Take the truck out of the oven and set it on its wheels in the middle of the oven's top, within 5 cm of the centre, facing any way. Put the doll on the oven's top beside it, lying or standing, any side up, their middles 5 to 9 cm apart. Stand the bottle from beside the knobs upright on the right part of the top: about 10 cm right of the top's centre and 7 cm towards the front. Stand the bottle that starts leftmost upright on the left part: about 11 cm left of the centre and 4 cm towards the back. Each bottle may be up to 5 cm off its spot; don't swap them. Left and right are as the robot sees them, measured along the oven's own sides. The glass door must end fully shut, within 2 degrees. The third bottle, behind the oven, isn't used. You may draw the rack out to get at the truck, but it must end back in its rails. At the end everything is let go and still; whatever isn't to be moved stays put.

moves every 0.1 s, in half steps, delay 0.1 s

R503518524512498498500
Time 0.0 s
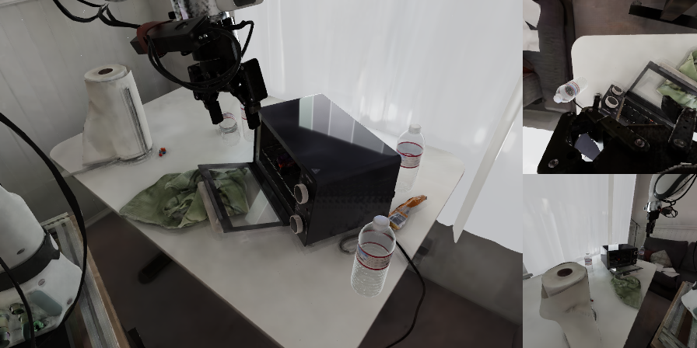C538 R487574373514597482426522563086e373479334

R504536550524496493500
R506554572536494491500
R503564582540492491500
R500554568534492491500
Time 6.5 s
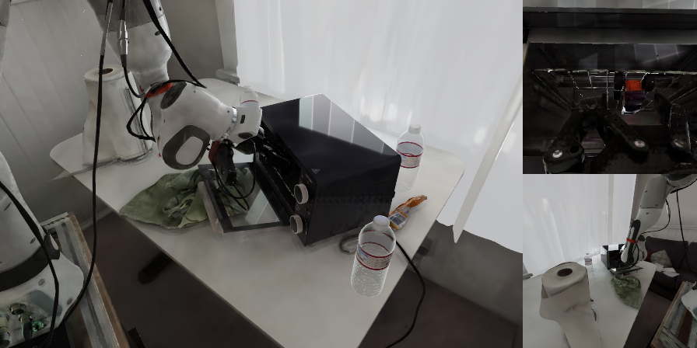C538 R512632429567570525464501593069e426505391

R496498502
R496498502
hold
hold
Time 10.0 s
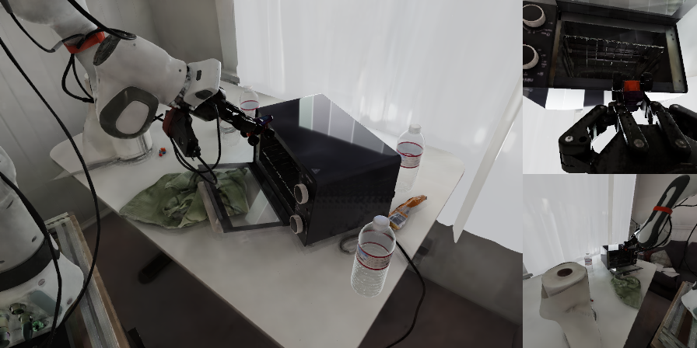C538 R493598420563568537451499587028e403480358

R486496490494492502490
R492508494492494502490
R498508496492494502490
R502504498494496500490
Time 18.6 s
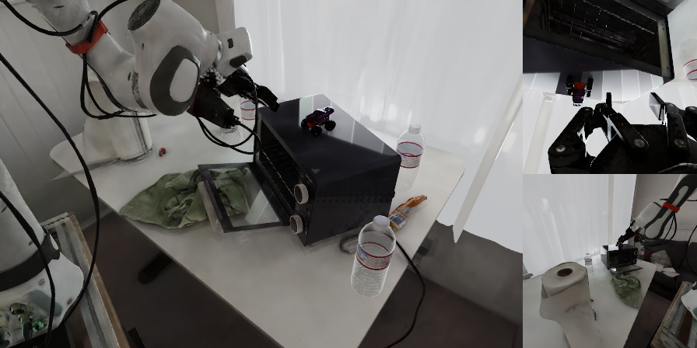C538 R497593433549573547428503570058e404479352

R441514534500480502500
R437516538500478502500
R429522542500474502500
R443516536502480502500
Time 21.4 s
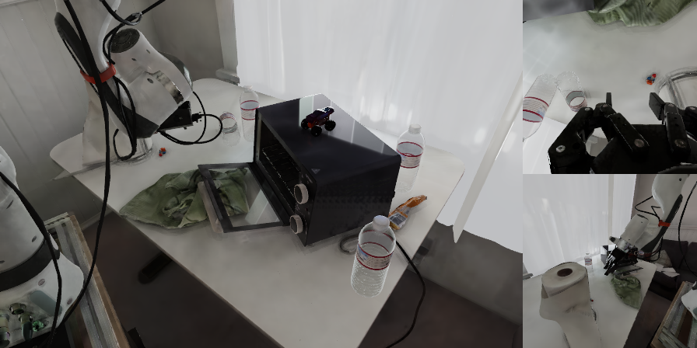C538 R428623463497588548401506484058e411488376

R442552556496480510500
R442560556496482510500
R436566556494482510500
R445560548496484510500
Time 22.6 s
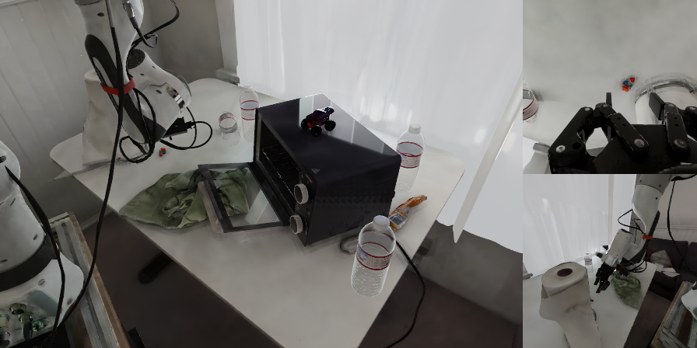C538 R412640474487590542406502467058e415500393

R491530524
R491530524
R491528522
R491522518
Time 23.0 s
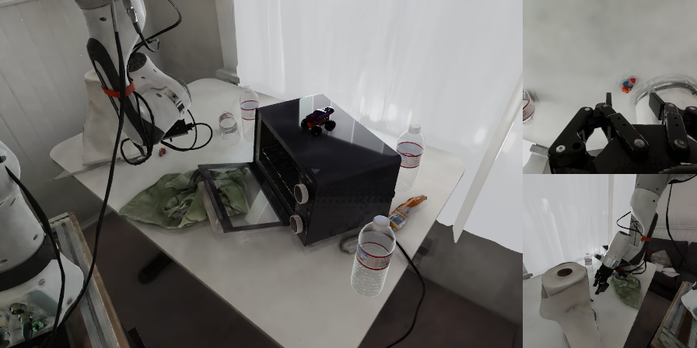C538 R412642476487590542406502466058e416501394

R491518516
R493514516
R495512516
R494512514
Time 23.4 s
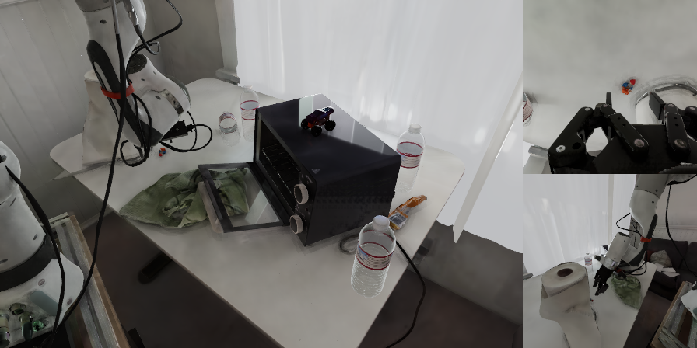C538 R412643476486590542406502466058e416502395

R494512514
R496510510
R496506508
hold
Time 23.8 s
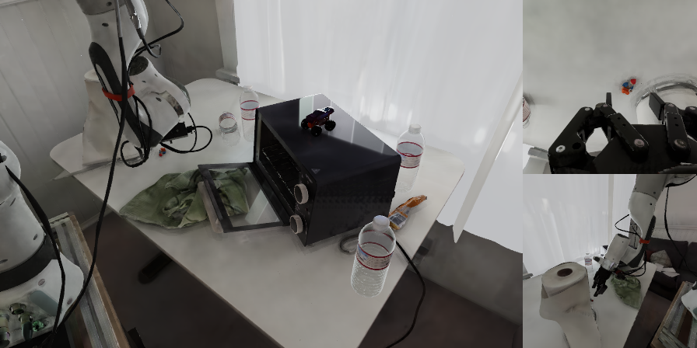C538 R411645478486589542406500467058e416504396

hold
R500494498
R500494498
R500494496
R500494496
R500496496
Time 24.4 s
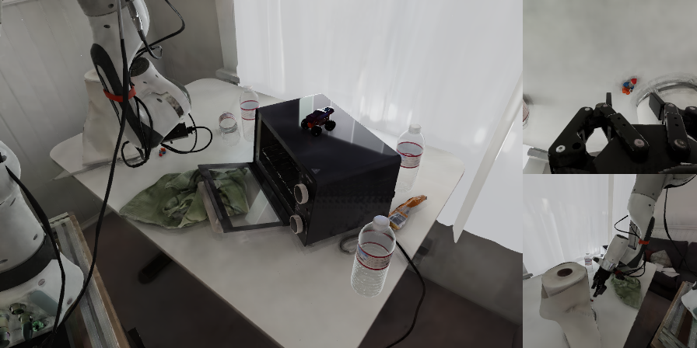C538 R411645478485589543406500467058e417504397

R502496496
R502496496
R502498496
R500498496
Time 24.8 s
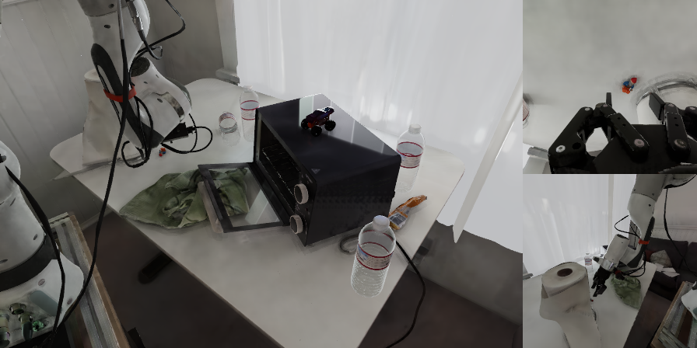C538 R411645478485589543406500467058e417504397

R498498496
R498498496
R498498496
R490516504498502500480
R484532512498504500480
R484534512498504500483
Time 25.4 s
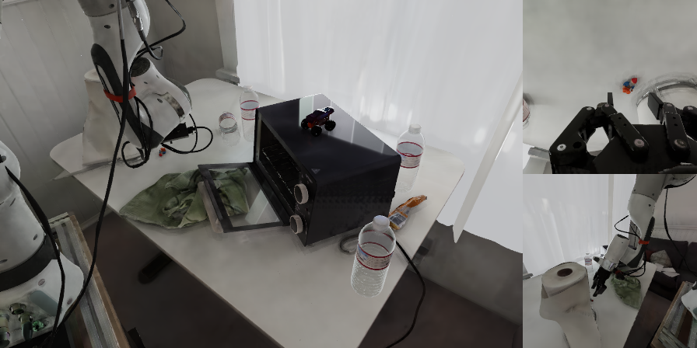C538 R411645479485589543405500468044e416505398

R480544515498504500493
R482546515
R489546516
R492538512500502500500
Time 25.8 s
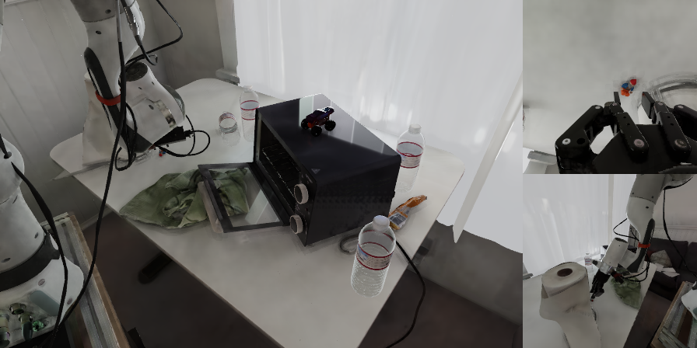C538 R408650480486589543405500470037e414507401

R496534514
R499530516
R497530516
R497530518
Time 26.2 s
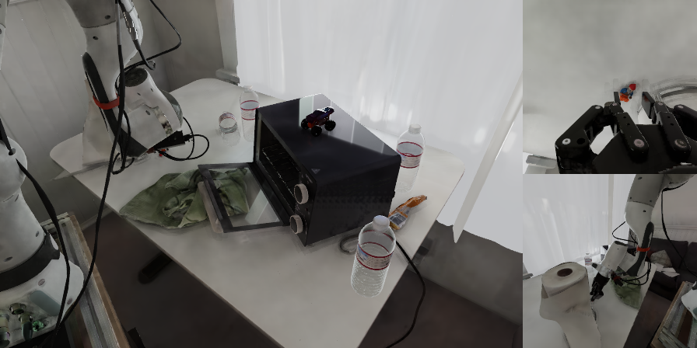C538 R408652481486589543404499471037e412509404

R497532522
R499530522
R499526520
R501522518
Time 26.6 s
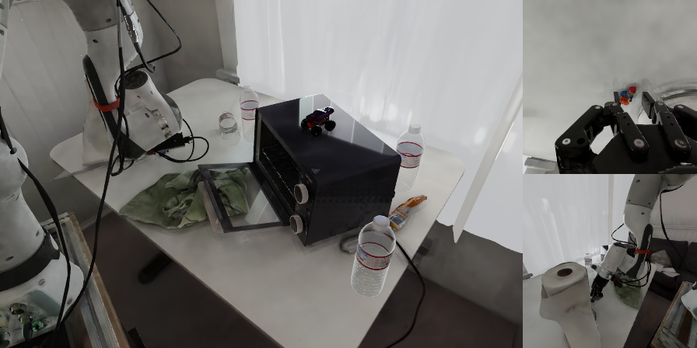C538 R407654481486589543404499471037e412510405

R501518516
R501516516
R501516516
R498514514
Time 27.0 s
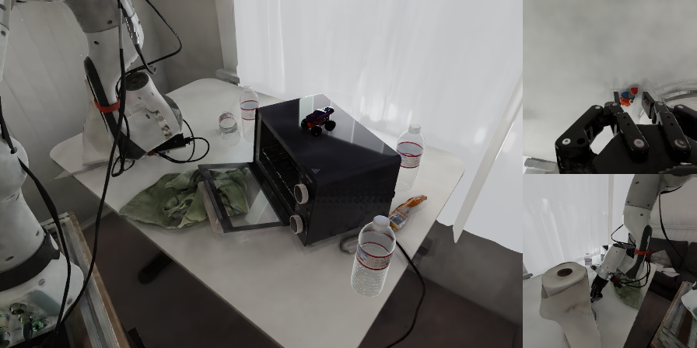C538 R408655482486589543404500471037e411512406

R498512510
R500508504
R502502500
hold
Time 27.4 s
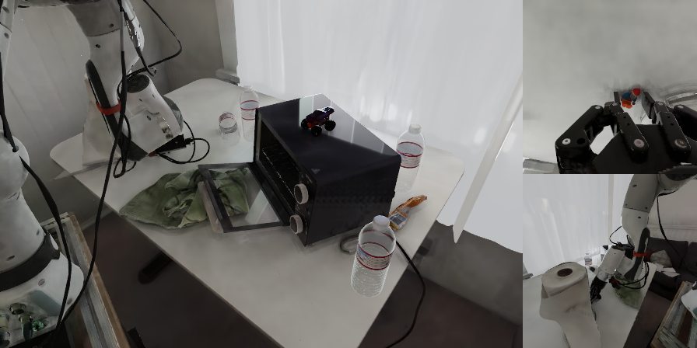C538 R407657484486589543405500470037e411513407

R502498498
hold
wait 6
R500498498498502500463
R500498498498502500463
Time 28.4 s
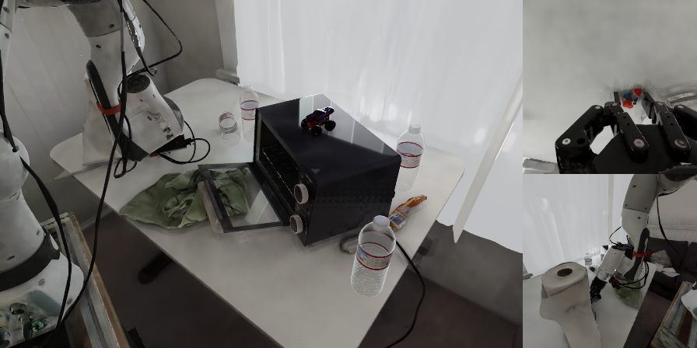C538 R407657484486589544405500470034e411513408

R500498496498502500466
R502500496498502498476
R502500496498502498477
R502500496498502498477
